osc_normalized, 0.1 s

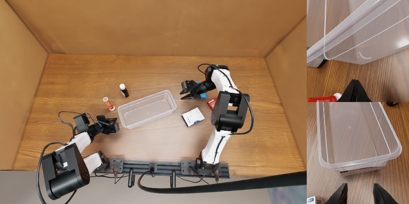R 362 -158 131, -10 78 -62, 98 18 7, 29. L 243 217 60, 62 -57 -54, -73 -18 -66, 0. Camera -8 -21 874, 41 3 -91, 3 -100 -2

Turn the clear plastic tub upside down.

[0.017, 0.006, -0.083, 0.040, 0.009, -0.047, 0.33, 0.000, 0.000, 0.000, 0.000, 0.000, 0.000, 1.00]
